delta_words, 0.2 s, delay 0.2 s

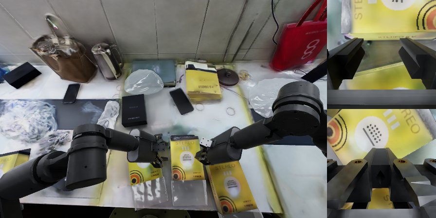R 129 533 82, -27 96 -2, 51 16 85, 0. L -10 551 103, 43 90 7, 2 6 -100, 48. Camera 635, -2 87 49, 100 3 0

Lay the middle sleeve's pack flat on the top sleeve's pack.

R right 30 down 11 away 24 tipaway 5 ccw 10 tipleft 2 L right 0 tipaway 0 open 1
